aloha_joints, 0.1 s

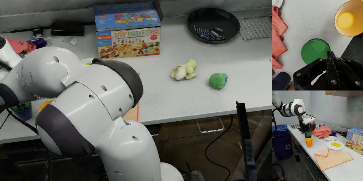R joints 33 10 -7 -120 -1 138 -73, 548 261 98, 14 2 -99, -98 -16 -14, 3. Camera -252 119 1015, 60 -23 -76, -35 -94 0
[0.579, 0.171, -0.126, -2.096, -0.017, 2.416, -1.267, 0.03]

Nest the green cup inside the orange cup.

[0.578, 0.103, -0.125, -2.048, -0.026, 2.294, -1.265, 0.00]
